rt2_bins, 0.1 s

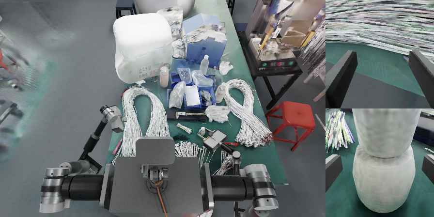R 482 -309 33, 72 60 -34, 64 -77 0, 65. L 471 254 161, 22 -14 -97, -96 -23 -18, 44. Camera -147 -21 1301, 55 0 -84, 1 -100 0

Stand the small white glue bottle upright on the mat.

0 128 128 128 128 128 128 57 128 128 128 128 128 128 119
